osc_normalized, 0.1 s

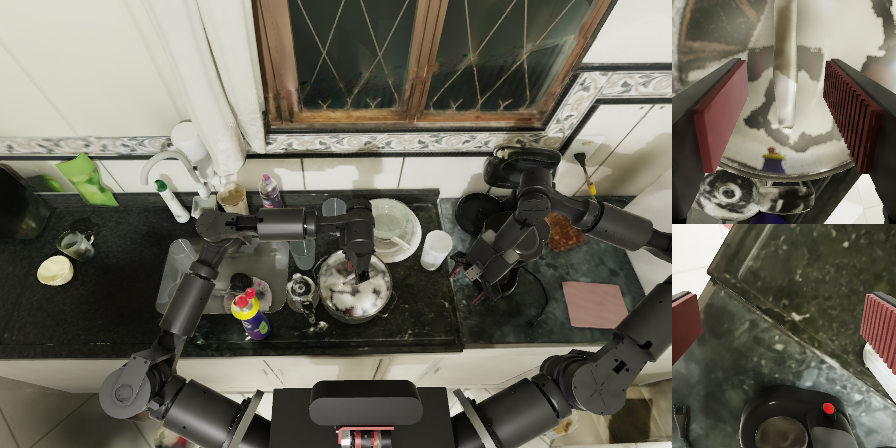R 297 -302 242, -10 14 -99, 82 58 0, 84. L 373 -10 176, 1 -1 -100, -90 -43 0, 44. Camera -86 34 1227, 52 1 -86, 0 -100 -1

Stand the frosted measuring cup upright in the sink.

[0.000, 0.000, 0.000, 0.000, 0.000, 0.000, -1.00, 0.000, 0.000, 0.031, 0.000, 0.000, 0.000, -0.05]
